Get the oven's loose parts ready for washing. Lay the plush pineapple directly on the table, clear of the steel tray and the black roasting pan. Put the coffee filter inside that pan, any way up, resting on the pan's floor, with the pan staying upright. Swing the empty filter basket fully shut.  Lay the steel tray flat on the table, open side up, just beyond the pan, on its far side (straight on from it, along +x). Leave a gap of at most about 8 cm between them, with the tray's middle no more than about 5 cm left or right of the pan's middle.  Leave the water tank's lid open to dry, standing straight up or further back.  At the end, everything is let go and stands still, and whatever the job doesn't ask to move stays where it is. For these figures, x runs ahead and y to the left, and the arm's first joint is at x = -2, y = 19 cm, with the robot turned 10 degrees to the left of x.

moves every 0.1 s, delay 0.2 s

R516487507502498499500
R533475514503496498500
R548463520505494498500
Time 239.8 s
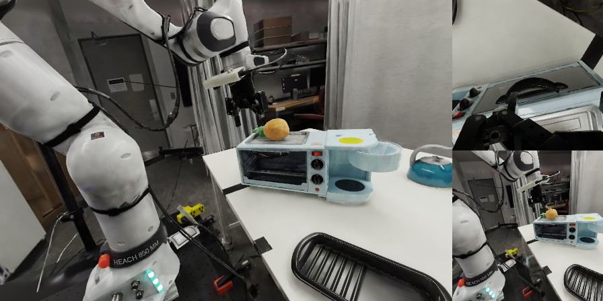C518 R513534400506600501430503571088e418439328

R558458524506493498500
R562457525505492499500
R562458525505492499500
R560458527505492500500
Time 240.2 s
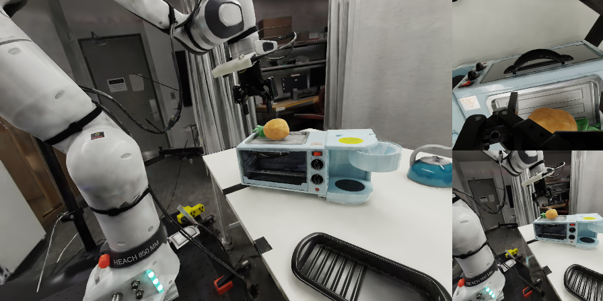C518 R527522406511599507426503567088e424438331

R559458527505492501500
R542470521504494502500
R526482514502496502500
R512492508501497502500
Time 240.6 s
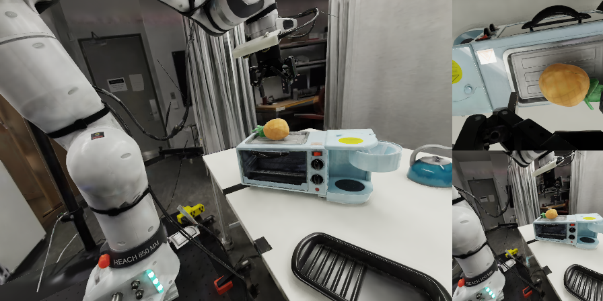C518 R543511412513598513422502562088e433437336

R504496505500498502500
R501496503501498502500
R500495502
R500496502
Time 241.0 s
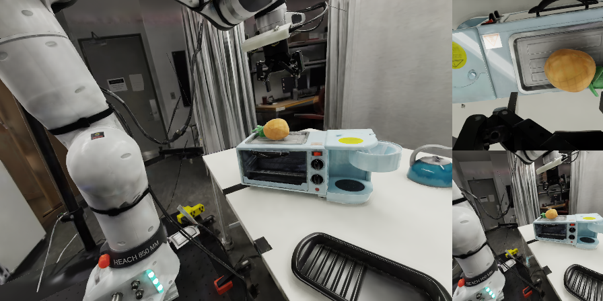C518 R546510413512598513421502561088e437437339

R501497501
hold
hold
hold
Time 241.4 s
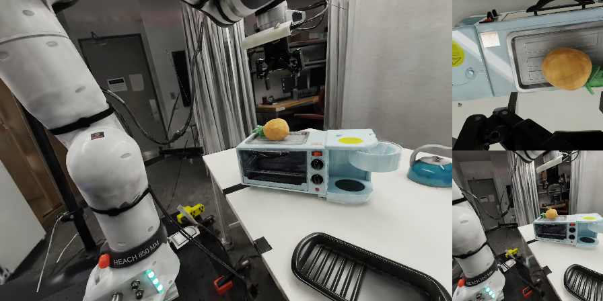C518 R546509414511598514420500560088e438437339

hold
hold
hold
hold
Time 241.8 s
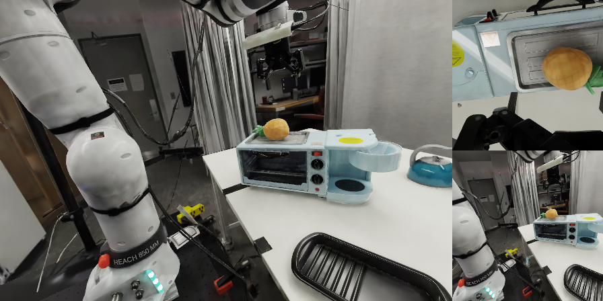C518 R546509414511598514420500560088e438437339

R496504507498493500478
R493509513497485500478
R490513520496479500481
R489516524496476500491
R489516525496475500500
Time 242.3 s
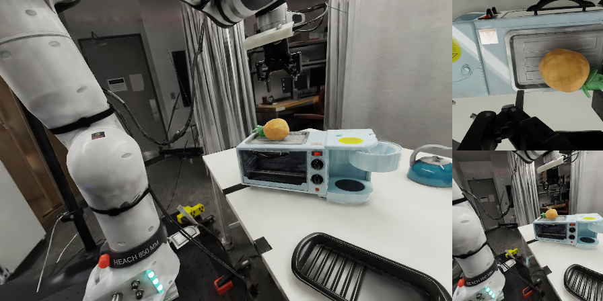C518 R545510416509599514414501551066e439437340

R490516525496475500500
R490515525496474500500
R490514525495474500500
R490514525495474500500
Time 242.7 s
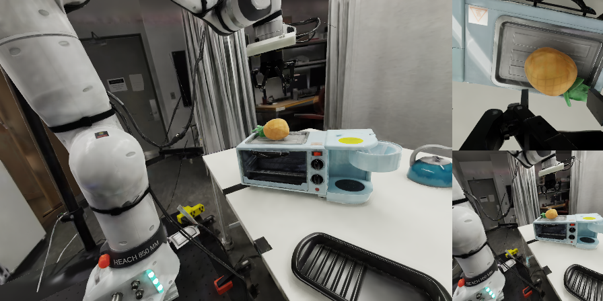C518 R541515423505599512404502527066e442438343

R490514525495474500500
R491514524495474499500
R492514523495474499500
R492514523495474499500
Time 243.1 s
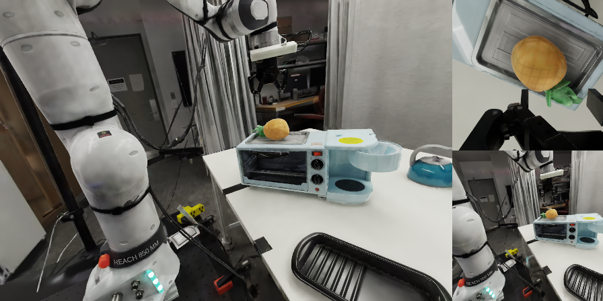C518 R538520430502600509400502500066e446438347

R493514522495474499500
R496510515495482498500
R497509513495483498500
R498508511495484497500
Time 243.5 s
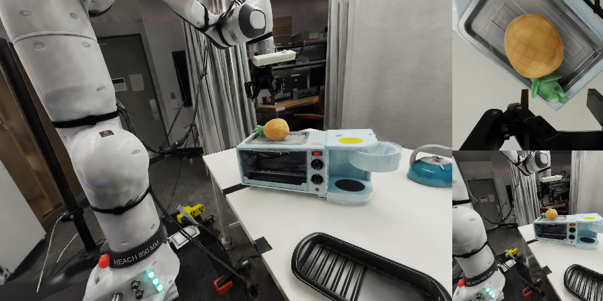C518 R534524437499600507403500475066e449439350

R498507511495484497500
R500505508496489497500
R501505507496490497500
R501504505496491497500
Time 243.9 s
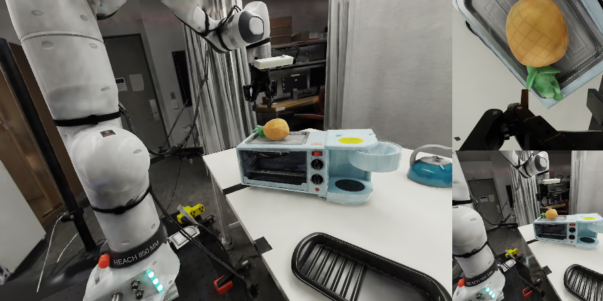C518 R532526441498600505408500462066e451440353

R501504505496490497500
R500505506496490497500
R500505506496490497500
R500505506496491497500
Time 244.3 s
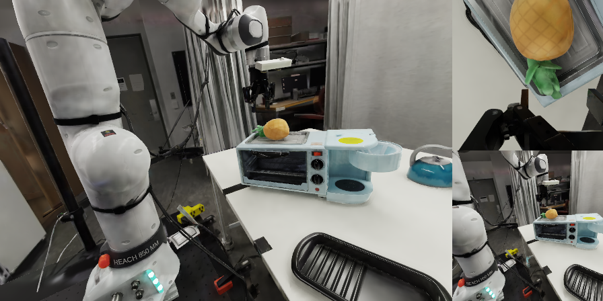C518 R532528443497600503411499454066e452441355

R502503503497494497500
R503501501497496497500
R504500499498498497500
R504499499498498497500
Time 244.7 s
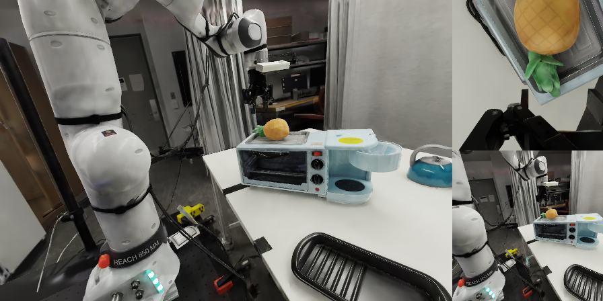C518 R531529445497600502415499448066e453441356

R503499498498499497500
R503499498498499497500
R502500499498499497500
hold
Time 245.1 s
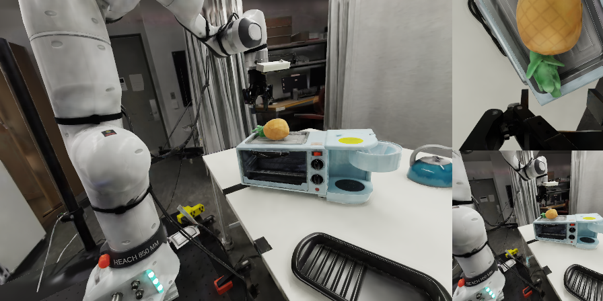C518 R531529445498600501415499447066e453441356

hold
hold
hold
hold
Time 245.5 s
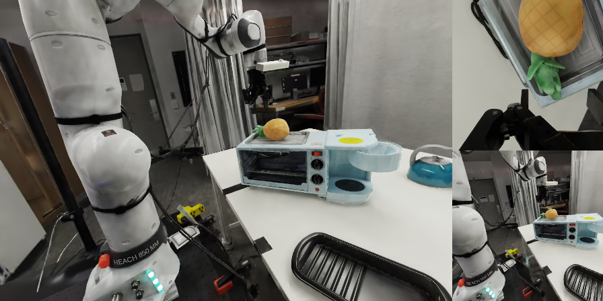C518 R532529445500600500416500446066e453441356

R502515501
R503529501
R503535502
R502540501
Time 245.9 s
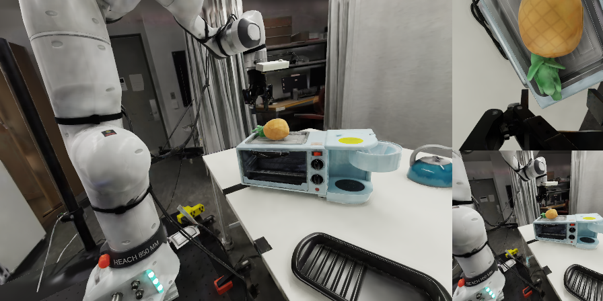C518 R532531445500600500416500447066e454442357

R502536500
R501530499
R501525498
R501519498
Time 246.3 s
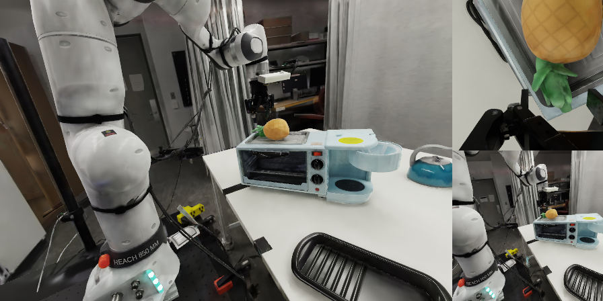C518 R533540446499600499416499446066e456443359

R500516498
R500514497
R500513497
R500513497
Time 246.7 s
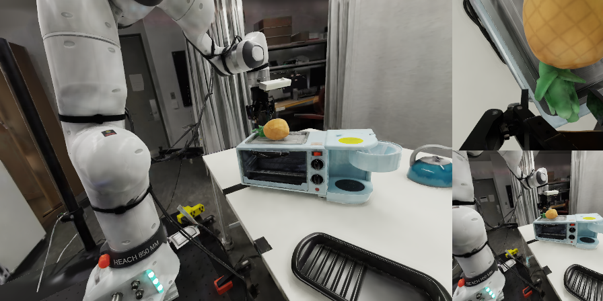C518 R533546446499600499416499446066e457444361

R500513497
R499512497
R499509497
R499506497
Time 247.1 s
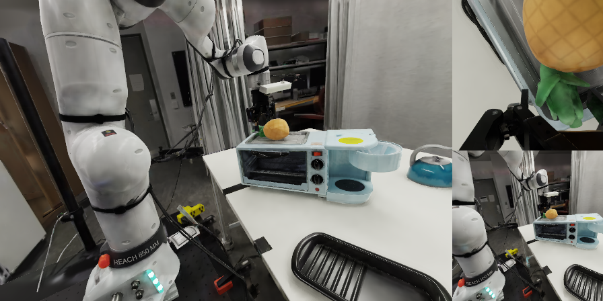C518 R533549446499600499416499446066e458444361

R500504497
R500504497
R499503497
R499502497
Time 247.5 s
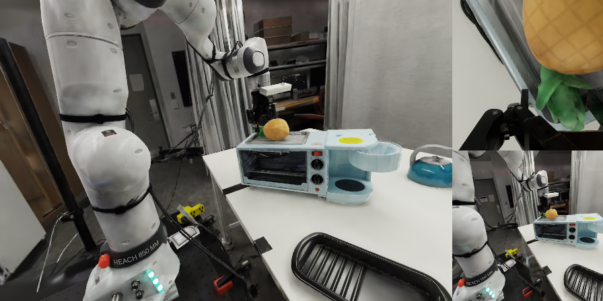C518 R533550446500600500416500447066e458444361

R499500498
R499498498
R499497499
R498497499
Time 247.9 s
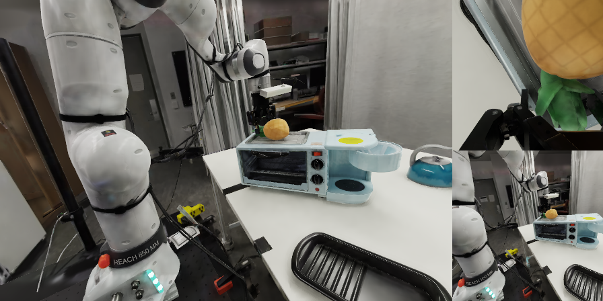C518 R533551446500600500415500447066e458444361

R498497499
R499498499
hold
hold
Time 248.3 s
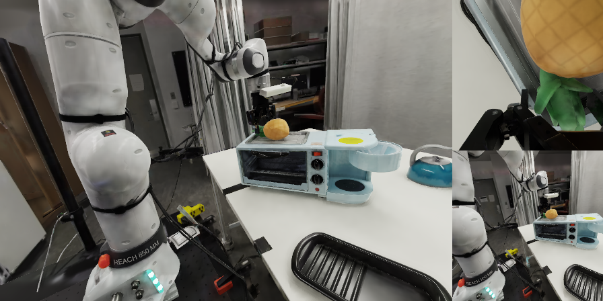C518 R533550446500600500415500447066e458444361

hold
R500501500500500501460
R500501500500500501460
R500500500500500501460
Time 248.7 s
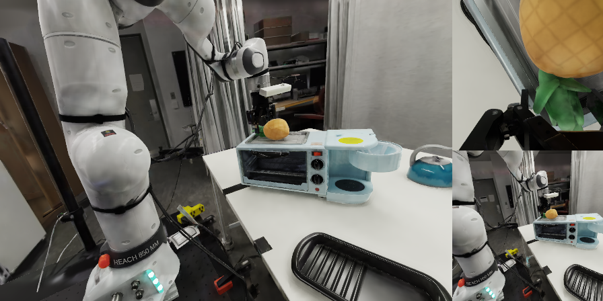C518 R533550445500600500415500447063e458444361

R500500500500500501460
R499500500500500501460
R499501501500500501464
R499501501500500501464
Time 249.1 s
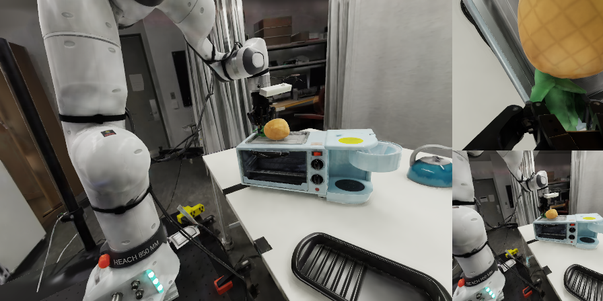C518 R533550445500600500415500447036e458444361

R499501501500500501464
hold
hold
hold
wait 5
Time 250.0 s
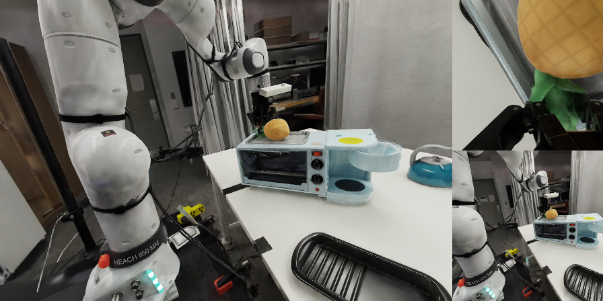C518 R533550445500600500415500447036e458444361

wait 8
R501485501
R501471501
R507468514500498499490
R513470525500496499490
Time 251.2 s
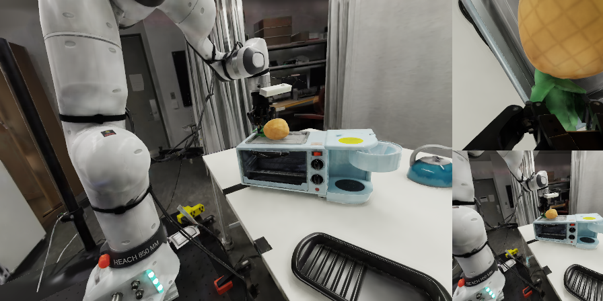C518 R533549446499600500415499447036e458444361

R514478529500495499490
R518490535499494500490
R522499540499494500490
R525503544498494499490
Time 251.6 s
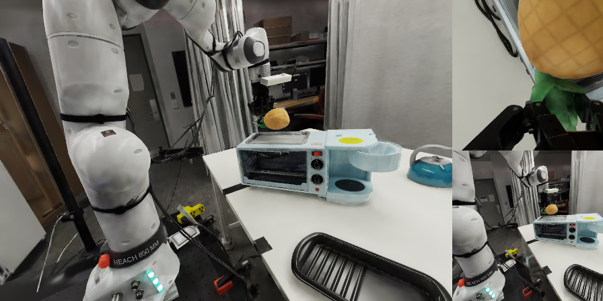C518 R536540453499600501418500443036e460446364

R521504534498495499490
R522503535498495498490
R524501536498494498490
R527499540498493497490
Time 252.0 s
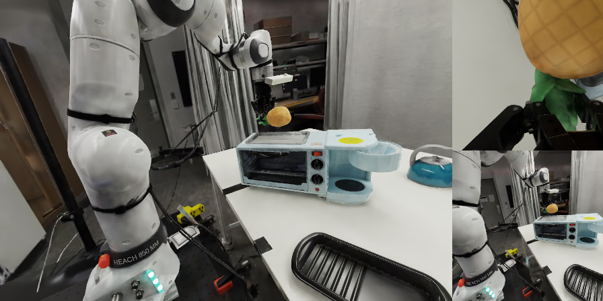C518 R540541463498600502420499440036e466451371

R523499531498495497490
R525504532497495496490
R526509534497495496490
R528512539497494496490
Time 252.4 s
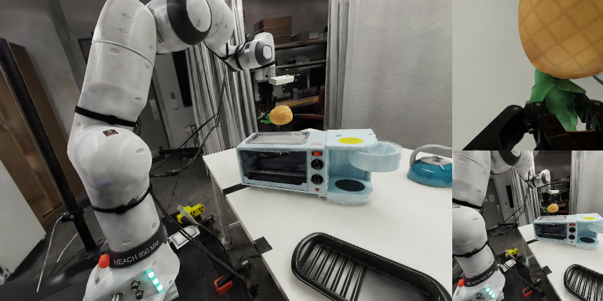C518 R545542474497600502424499435036e473461379

R525524535498495496490
R523534530498496496490
R521541523498496496490
R517543515498497496490
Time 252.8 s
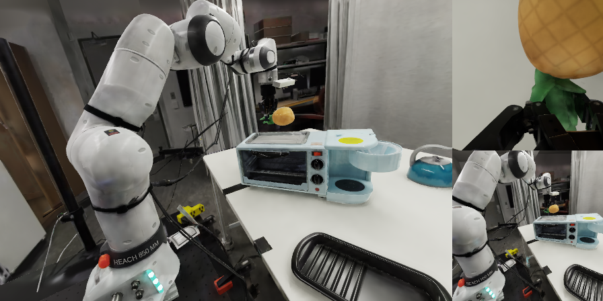C518 R549549483496600502427499431036e479471387

R514543510499498495490
R512543507499499495490
R510529505499499495490
R508529503499499495490
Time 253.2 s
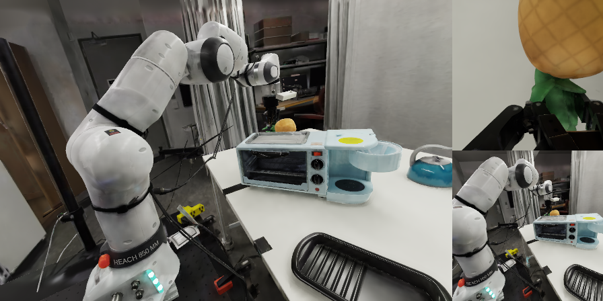C518 R552563486495600501429497430036e482480391

R508532502500499494490
R508538502500499494490
R506530500499499495490
R505533498499500495490
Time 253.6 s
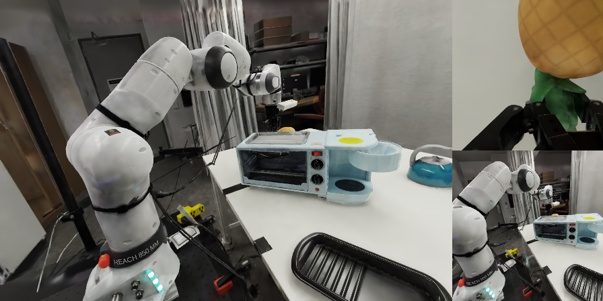C518 R552572487495600501429497430036e483484393

R506534498499500495490
R506536498499500495490
R506531497499500495490
R506527498499500495490
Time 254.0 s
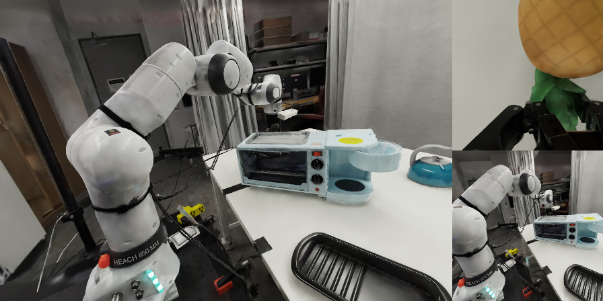C518 R552585488495600501429497430036e485489394

R507522498499500495490
R507517497499500495490
R507514498499500494490
R508509498499500494490
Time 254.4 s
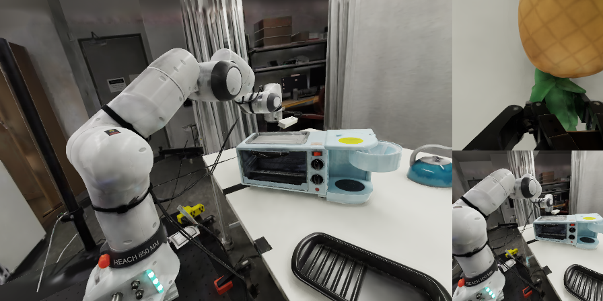C518 R552593488495600501429497430036e486492395

R507507498499500494490
R507506498499500495490
R507507498499500495490
R507508498499500495490
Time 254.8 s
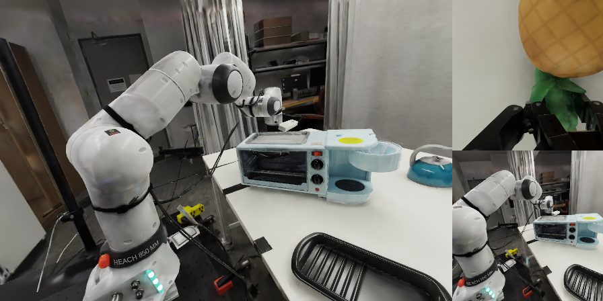C518 R552597488495600501429497430036e486494396

R507508498499500495490
R507506498499500495490
R507504498499500495490
R507504498499500495490
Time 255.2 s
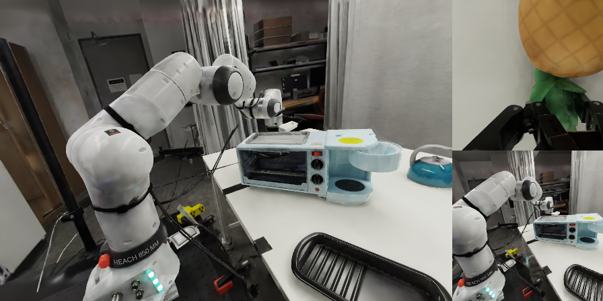C518 R552598487495600501429497430036e486495396

R507503498499500495490
R507503498499500495490
R507503498499500495490
R505503498499500496490
R503503498499501497490
R501502498
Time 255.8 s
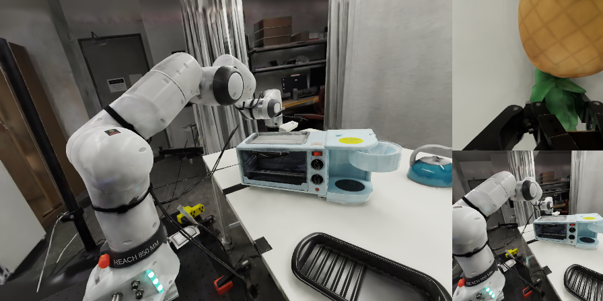C518 R554599487498600500429499429036e486495396

R499501498
R499500498
R499499498
R499499498
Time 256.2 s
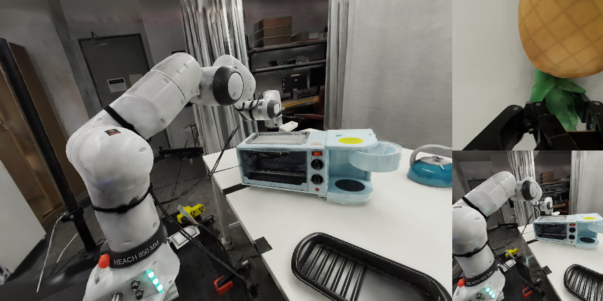C518 R554599487500600500429500430036e486495396

R499499498
R499499498
R499498498
R498498499
R498498499
R498498499500500500528
R498498499500500500528
